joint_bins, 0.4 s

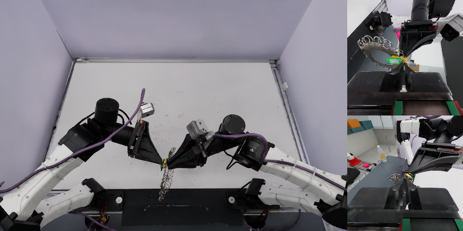R joints 57 55 47 6 -53 2, 42 13 328, -34 94 -1, 94 34 -4, 2. L joints -39 52 55 -29 63 -61, 56 50 337, -23 -95 -21, -14 -18 97, 2. Camera -172 9 946, 52 0 -86, -1 -100 0

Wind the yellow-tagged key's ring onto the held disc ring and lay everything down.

128 128 127 130 129 129 0 127 128 129 128 127 128 0
